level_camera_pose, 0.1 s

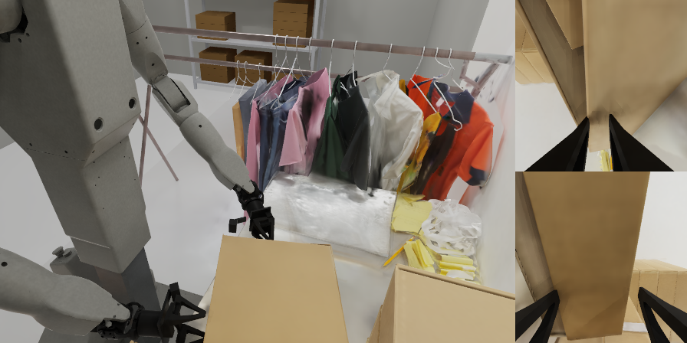R -129 746 449, 100 0 -5, 0 -100 1, 89. L 36 753 724, 33 20 -92, -7 98 19, 22. Base. Camera 830, 0 56 83, 100 0 0
R468687362600500495500400501089 L509688431533520408493598519022 B500500500

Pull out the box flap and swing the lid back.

R468682363600496495496400500089 L508689431533522408492598521022
